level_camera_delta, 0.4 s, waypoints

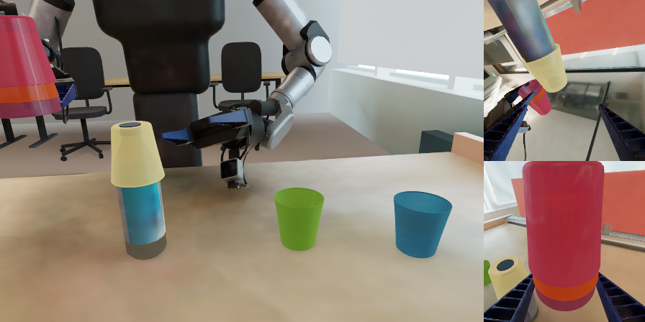R -295 66 467, 54 15 -83, -84 1 -55, 77. L -97 128 568, -45 -16 -88, 87 -32 -38, 102. Camera 311, -1 31 95, 100 3 0

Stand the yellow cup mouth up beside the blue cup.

R495498499499501500473 L493498498504504511501
